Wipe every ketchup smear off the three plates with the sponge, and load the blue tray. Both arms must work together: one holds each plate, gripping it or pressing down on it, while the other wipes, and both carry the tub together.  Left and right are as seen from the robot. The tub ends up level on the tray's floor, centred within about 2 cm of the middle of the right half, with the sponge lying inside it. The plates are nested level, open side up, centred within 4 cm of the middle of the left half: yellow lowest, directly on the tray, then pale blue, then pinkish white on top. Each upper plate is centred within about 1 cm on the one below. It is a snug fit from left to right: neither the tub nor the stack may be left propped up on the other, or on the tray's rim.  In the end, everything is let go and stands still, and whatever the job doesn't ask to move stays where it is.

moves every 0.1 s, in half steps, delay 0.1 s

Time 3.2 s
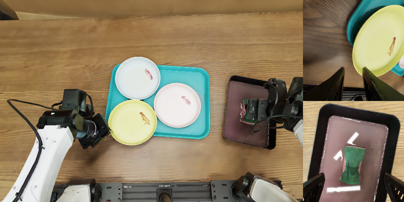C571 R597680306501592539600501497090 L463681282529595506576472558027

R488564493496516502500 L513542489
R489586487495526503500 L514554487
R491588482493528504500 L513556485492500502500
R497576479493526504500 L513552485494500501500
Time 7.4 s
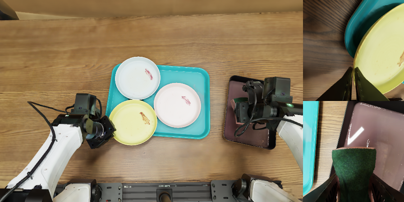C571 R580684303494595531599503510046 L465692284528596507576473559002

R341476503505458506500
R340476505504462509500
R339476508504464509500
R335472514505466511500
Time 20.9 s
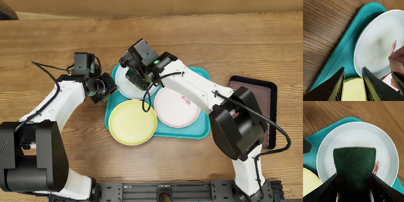C571 R489682337467589531557493582046 L465686327531590532575457550026

L516528505
L512534507
L511534508
L509532509500498500500
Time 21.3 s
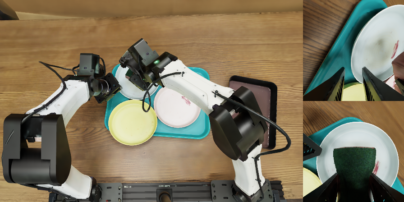C571 R489682337467589531557493582046 L468690328532589532576456548026

L505528506
L502524504498496501500
L498514501
L496508502
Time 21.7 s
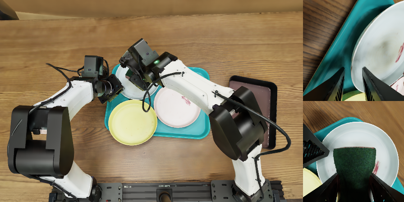C571 R489682337467589531557493582046 L469695329532589532575455548026

L496502502
L496502500
L496502500
L496502500
L496500502
hold
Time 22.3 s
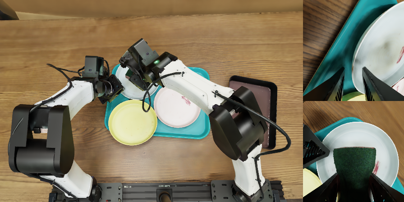C571 R489682337467589531557493582046 L469695329532589532575456549026

hold
hold
hold
hold
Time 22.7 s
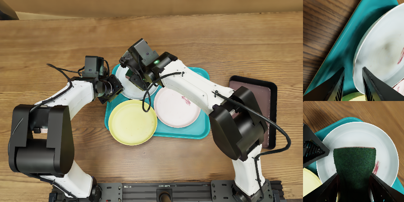C571 R489682337467589531557493582046 L469695329531590532575456549026

R501510502 L500500500500500500474
R503520505501500502500 L498500501500500500474
R507544510 L498500501500500500492
R512564512501500502500
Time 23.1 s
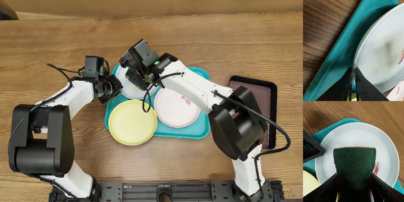C571 R488684338466588532557492582046 L469696329531590532575457549002

R515570508
R515566499
R510554497
R507548496
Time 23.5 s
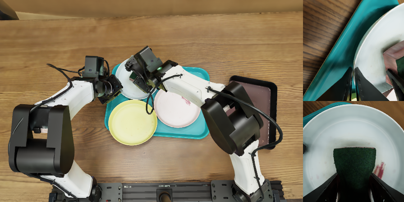C571 R491695340466588533559492581046 L469696329531590532575457549002

R507528510
R512526516496496497500
R513524527496496495500
R511522535496498495500
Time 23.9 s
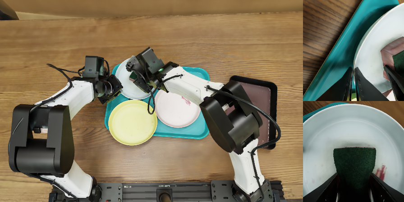C571 R490696342463586534557493582046 L469696329531590532575457550002

R506522539496498493500
R501522542496500493500
R489524532496500493500
R478526520497500495500
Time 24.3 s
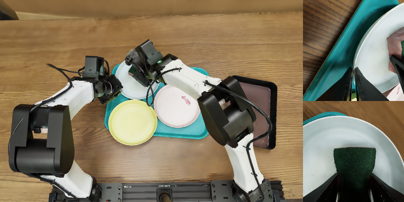C571 R489695348463587533557493582046 L469696329531590532575457550002

R500528504497498495500
R522528496496500493500
R531532478495500494500
R535534463495500494500
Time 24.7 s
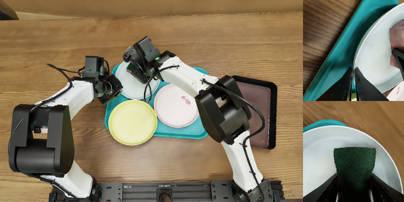C571 R487695351462586535557492582046 L469696329531590532575457550002

R534534452491500491500
R532536442488500490500
R523536442490500489500
R517536438490500489500
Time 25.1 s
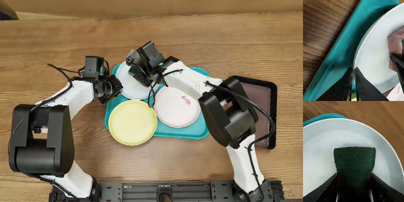C571 R490695347461585536557491582046 L469696329531590532576457549002

R516534461490502489500
R513530480488502490500
R512528496489500492500
R508524512490500494500
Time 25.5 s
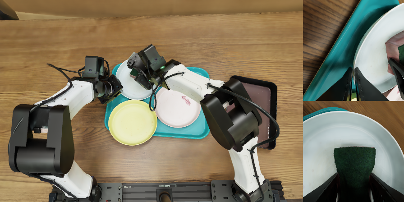C571 R491696345462585536557491582046 L469696329531590532576457549002

R498522523493500495500
R494522532493500495500
R485524528496500495500
R475524517496500495500
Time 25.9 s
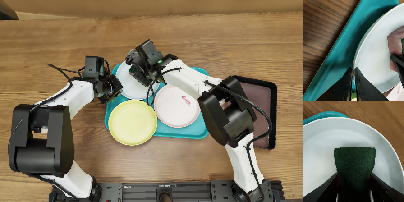C571 R489695349463586534557492582046 L469696329531590532576457549002

R499528503496500495500
R522528494496500495500
R529532477495500494500
R532534460492500493500
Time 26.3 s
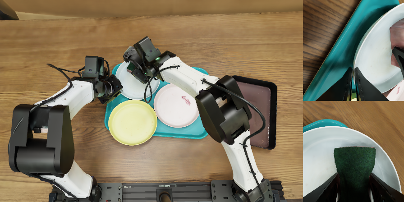C571 R487695351462586535557492582046 L469696329531590532575457549002

R533534448491500491500
R529534441489500492500
R521536438489500492500
R517536438488500490500
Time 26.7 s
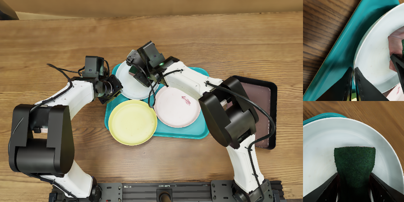C571 R490695348461585536557491582046 L469696329531590532575457549002

R498502450491500491500
R481468462493500495500
R476436469494496496500
R472408478497494499500
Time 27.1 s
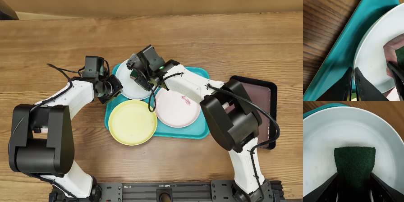C571 R491696343465587534557491582046 L469696329531590532575457549002

R504402480496490502500
R535400481498486505500
R558408465502478508500
R579426448503472510500
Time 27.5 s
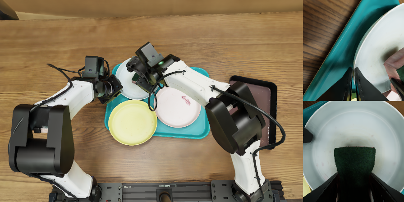C571 R495691337468592524553496584046 L469696329531590532575457549002

R596450424499464507500
R601464410497458508500
R595466413500456509500
R587464419503458510500
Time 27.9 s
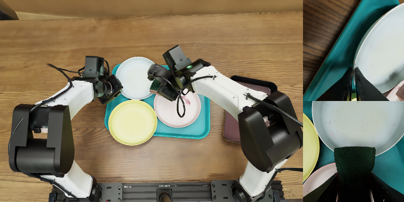C571 R515688325465593515543501590046 L469696329531590532575457549002

R565466432503460510500
R552468443503464510500
R528470462504470509500
R511470472506476508500
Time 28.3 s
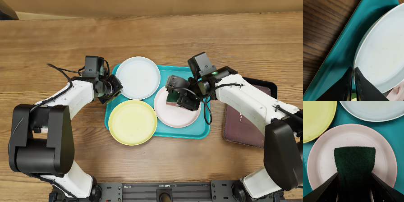C571 R528687314462592507530505595046 L469696329531590532575457549002

R497470484508482507500
R494470487506488508500
R494472492505492506500
R495474494504494507500
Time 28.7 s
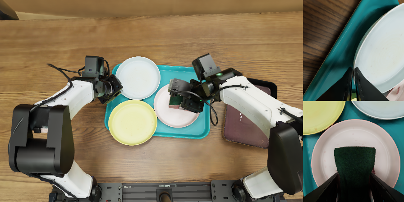C571 R529687312461592505523504597046 L469696329531590532575457549002

R495474494504494507500
R495474494504496507500
R496478495504496505500
R496486497
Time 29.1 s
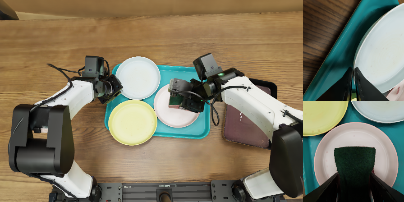C571 R529684312459591506522503598046 L469696329531590532575457549002

R499496498
hold
hold
hold
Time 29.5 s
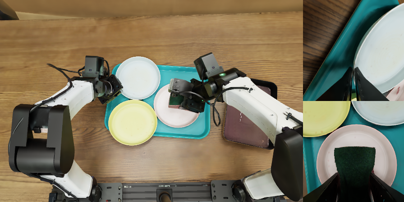C571 R529683312458591506521503598046 L469696329531590532575457549002

hold
L503474514506500499499
L503446530511500499499
L503428528509500500499
L502418517506500499499
L492424475500500500499
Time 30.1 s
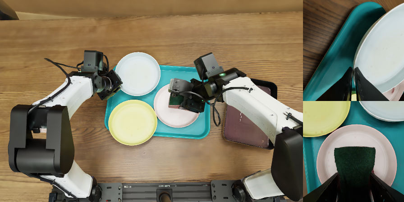C571 R529683312458591506521503598046 L469691332531590532575457549002

L482432440494500501499
L481450402487506502499
L483470379483512502499
L481488353477516503499
